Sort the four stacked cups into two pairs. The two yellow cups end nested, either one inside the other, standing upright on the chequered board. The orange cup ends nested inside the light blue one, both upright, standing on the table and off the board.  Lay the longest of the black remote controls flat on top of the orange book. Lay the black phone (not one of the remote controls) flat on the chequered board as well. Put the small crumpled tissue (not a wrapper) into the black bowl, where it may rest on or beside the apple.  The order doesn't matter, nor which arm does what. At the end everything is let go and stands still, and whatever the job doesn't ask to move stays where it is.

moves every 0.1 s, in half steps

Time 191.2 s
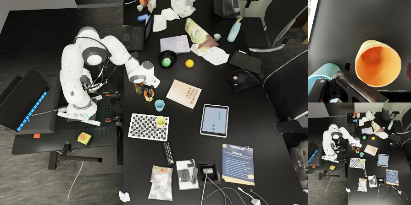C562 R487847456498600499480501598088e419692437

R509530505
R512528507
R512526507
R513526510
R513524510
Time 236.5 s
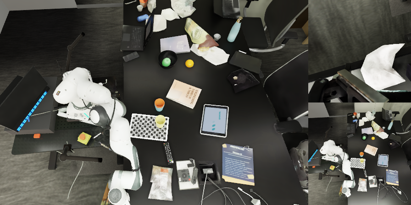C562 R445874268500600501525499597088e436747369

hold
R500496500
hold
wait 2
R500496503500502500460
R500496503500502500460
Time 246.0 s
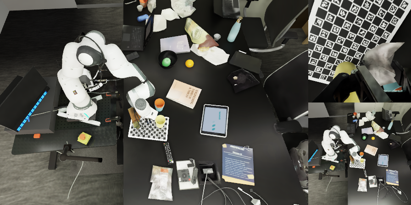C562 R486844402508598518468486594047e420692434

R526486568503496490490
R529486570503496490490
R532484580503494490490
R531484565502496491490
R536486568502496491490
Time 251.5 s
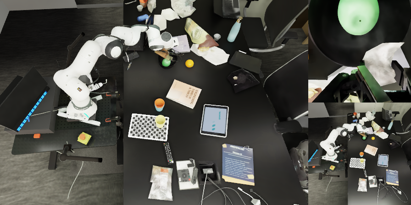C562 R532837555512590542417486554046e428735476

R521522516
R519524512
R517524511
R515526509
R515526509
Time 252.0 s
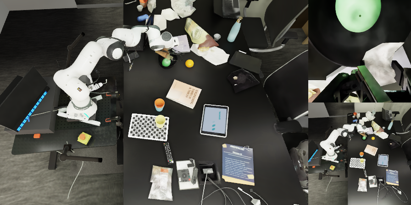C562 R533840558512590542417487554046e429739477

R514520505
R513516503
R511510499
R510508497
R511506496
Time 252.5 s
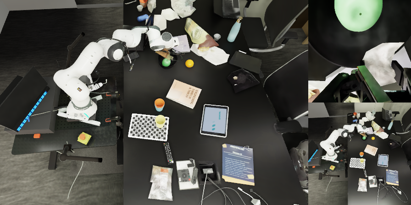C562 R534841559513590542417487554046e429742477

R508506496
R508506496
R507506498
R503504500
hold
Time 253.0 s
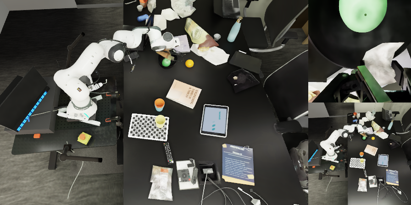C562 R535842558512590541417487553046e430744477

hold
hold
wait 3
R498512499
R501526498
R501540498
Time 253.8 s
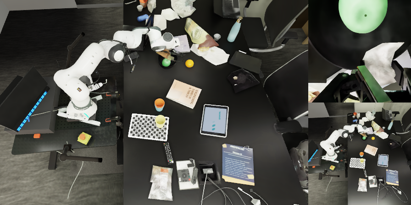C562 R535844558512591541417487553046e431745477

R504550498
R506538502
R509534505
R511528506
R511526509
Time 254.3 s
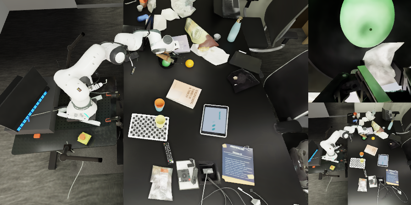C562 R534851557511591539416487553046e431750477

R511522509
R511520509
R511518509
R509518507
R508520509
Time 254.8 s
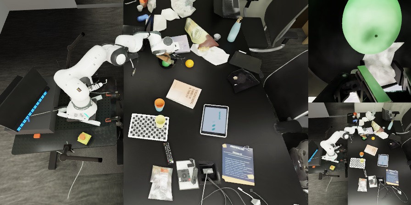C562 R535854557511592539416487553046e432753476

R508516509
R508510509
R508504509506502499490
R508500509506502499490
R507500511506502499490
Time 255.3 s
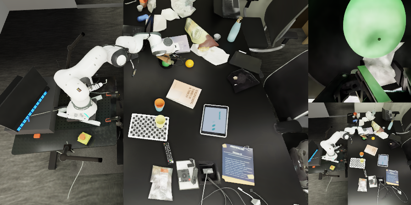C562 R535856557511591539416487553046e432756476

R505500509
R504502505
R504502505
R503502502
hold
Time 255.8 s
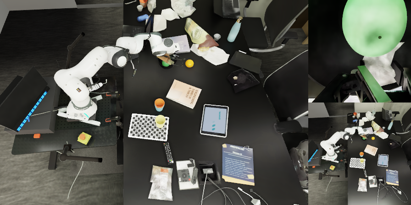C562 R536856558511591541417486554046e433757475

hold
hold
hold
hold
R498498499500498500514
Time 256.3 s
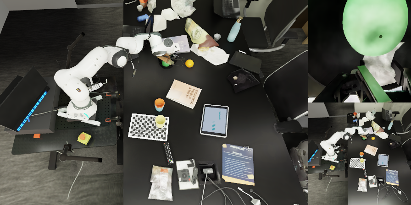C562 R536856558511591541417486554046e433757475

R497498500500498500510
R497498500500498500510
hold
R495476496
R491452493498498503500
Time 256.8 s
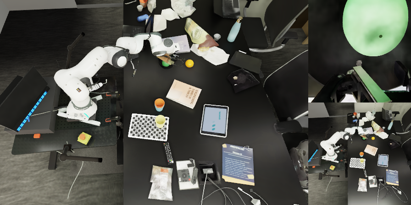C562 R536856558512590541417486554056e433755476

R486408492
R478370486
R452354470495498504500
R425354457496498505500
R408386446495498506500
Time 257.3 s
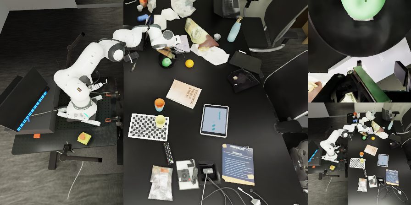C562 R536835560514589543416487553056e430741476

R403416440495498506500
R422452444495500506532
R441480452495500504532
R461494459496500502529
R475498468497500500519
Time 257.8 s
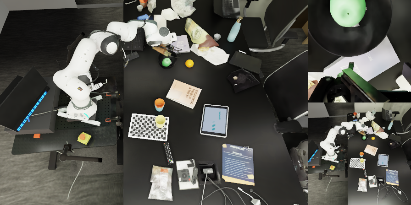C562 R527827556512590542416487553083e423725476

R482498474499500502509
R483494479
R485492483
R488494486
R492500491
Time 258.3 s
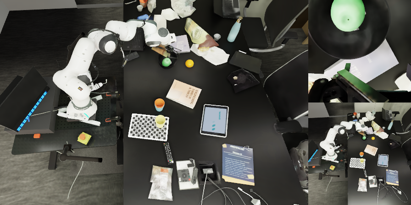C562 R525826553511590541416486553088e422722475

R495504496
R500506500
R503504502
R505502504
R505502504
R505502504
R505502504
R505502504
R505502504
R505502504
R505502504
R505502504
R505502504
R505502504
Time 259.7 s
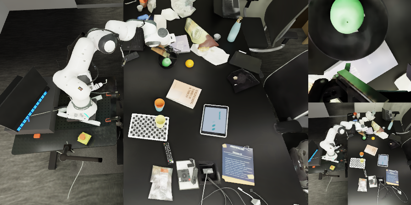C562 R524826553511590541416486553088e421721475

R503502502
R504502501
hold
hold
hold
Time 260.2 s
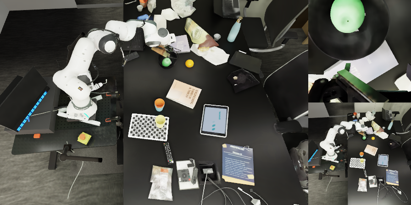C562 R525826553511590541416487553088e422722475

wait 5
R493502502e499500502
R482510507498504503500e495500504
R467520513494506508500e492500507
R447534520491510511500e489502511
R425548525486514515500e483502515
R406558526481516518500e478500518
